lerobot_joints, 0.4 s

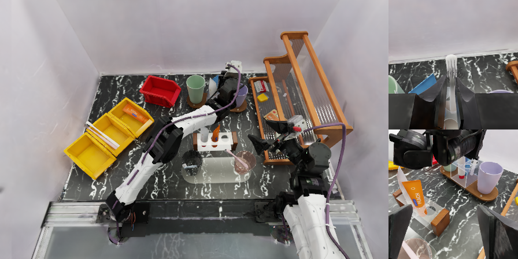R joints -6 27 16 15 -43 4, 245 -214 227, 80 60 5, 60 -80 -1, 90. L joints -48 146 123 21 -46 4, 545 -113 182, 100 -3 -2, -3 -100 -9, 7. Camera -123 11 849, 51 2 -86, 0 -100 -2
{"right_j1.pos": -5.8, "right_j2.pos": 26.7, "right_j3.pos": 15.5, "right_j4.pos": 15.5, "right_j5.pos": -42.9, "right_j6.pos": 3.7, "right_grip.pos": 100, "left_j1.pos": -47.6, "left_j2.pos": 145.9, "left_j3.pos": 123.1, "left_j4.pos": 20.7, "left_j5.pos": -46.1, "left_j6.pos": 3.6, "left_grip.pos": 8}

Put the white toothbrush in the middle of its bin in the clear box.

{"right_j1.pos": -5.8, "right_j2.pos": 26.7, "right_j3.pos": 15.5, "right_j4.pos": 15.5, "right_j5.pos": -42.9, "right_j6.pos": 3.7, "right_grip.pos": 100, "left_j1.pos": -47.9, "left_j2.pos": 146.8, "left_j3.pos": 123.5, "left_j4.pos": 20.7, "left_j5.pos": -46.5, "left_j6.pos": 4.2, "left_grip.pos": 0}
